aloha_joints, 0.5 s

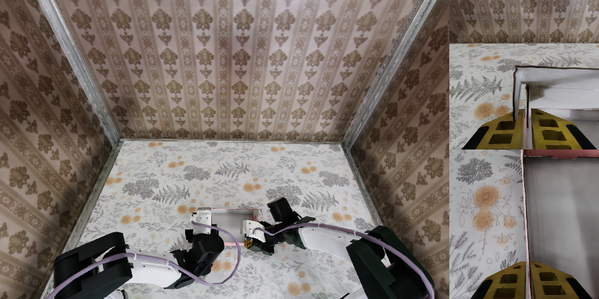R joints 29 91 38 -9 -38 -51, 224 -63 44, 1 71 -70, 100 -1 0, 1. L joints -61 93 28 37 -62 -25, 288 90 118, 97 6 -23, 7 -100 0, 1. Camera -81 7 856, 67 2 -74, 3 -100 0
[-1.069, 1.623, 0.492, 0.645, -1.084, -0.431, 0.02, 0.514, 1.590, 0.656, -0.159, -0.665, -0.887, 0.01]

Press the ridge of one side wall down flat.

[-1.074, 1.659, 0.468, 0.737, -1.093, -0.404, 0.00, 0.509, 1.610, 0.652, -0.123, -0.655, -0.872, 0.00]
